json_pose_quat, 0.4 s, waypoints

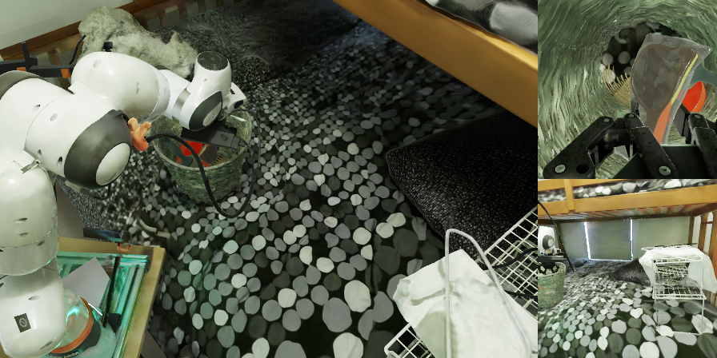R 552 -214 213, 15 14 -98, 5 99 15, 38. Camera -289 -461 1134, 62 6 -78, 9 -100 0
{"arm": {"position": [0.552, -0.214, 0.213], "rotation": [0.074, 0.032, 0.994, 0.071], "gripper": 0.038}}

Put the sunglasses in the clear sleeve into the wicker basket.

{"arm": {"position": [0.555, -0.215, 0.210], "rotation": [0.070, 0.031, 0.995, 0.062], "gripper": 0.000}}
